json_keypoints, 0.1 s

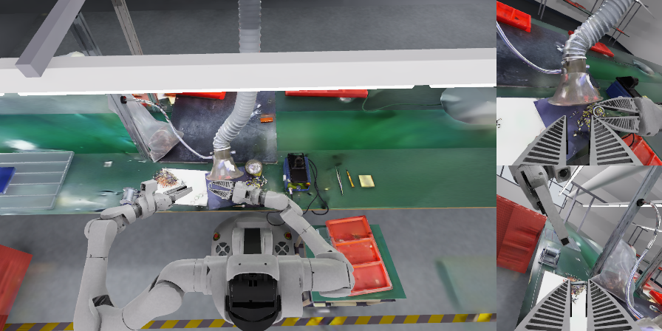R 444 187 183, 31 94 -14, 88 -22 43, 22. L 412 296 225, 61 -62 -50, -42 -78 46, 32. Camera -120 -1 1306, 52 1 -86, 0 -100 -2
{"right": {"points": [407.2, 74.6, 200.4, 426.0, 192.1, 174.6, 462.6, 182.7, 192.4]}, "left": {"points": [338.7, 370.2, 284.8, 400.7, 275.3, 237.4, 422.5, 316.0, 213.3]}}

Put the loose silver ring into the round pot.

{"right": {"points": [404.4, 22.9, 193.7, 436.6, 135.8, 162.4, 470.6, 122.7, 173.6]}, "left": {"points": [325.7, 395.8, 287.2, 387.2, 301.2, 238.7, 408.5, 342.3, 213.9]}}
